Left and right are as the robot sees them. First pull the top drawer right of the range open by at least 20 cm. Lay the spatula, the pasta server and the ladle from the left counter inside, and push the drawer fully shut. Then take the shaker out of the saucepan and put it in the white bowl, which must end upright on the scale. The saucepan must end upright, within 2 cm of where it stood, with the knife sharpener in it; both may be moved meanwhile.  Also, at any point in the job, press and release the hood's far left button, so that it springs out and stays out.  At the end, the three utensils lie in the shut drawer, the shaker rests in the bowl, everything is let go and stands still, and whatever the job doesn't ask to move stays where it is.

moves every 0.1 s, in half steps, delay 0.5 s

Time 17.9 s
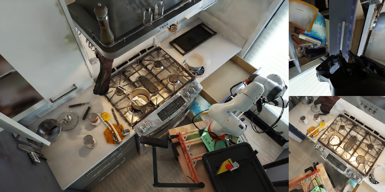C562 R741887471450561561458421544030e693761410

R413340506478492466500
R429380496484496475500
R429382494483496473500
R430384490483494471500
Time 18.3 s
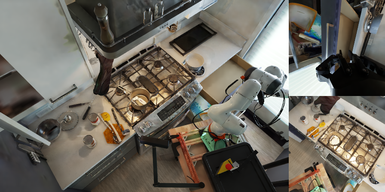C562 R733870476452569555450427547030e680744409

R428372492480492468500
R439396494488496474500
R453430491494500483500
R471470480498504492500
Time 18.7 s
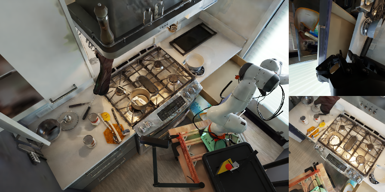C562 R724850481460579546438439549030e665728403

R486500475497504495500
R493508477497504497500
R492506483
R489500490
